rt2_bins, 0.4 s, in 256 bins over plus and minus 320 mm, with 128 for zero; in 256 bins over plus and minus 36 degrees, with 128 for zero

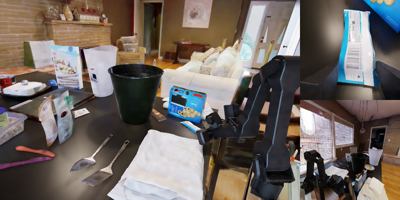R 271 -202 14, 78 -27 -56, -33 -95 0, 39. Camera 79 498 476, 54 -74 -41, -80 -60 4

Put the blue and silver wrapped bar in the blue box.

0 128 128 139 122 137 137 170
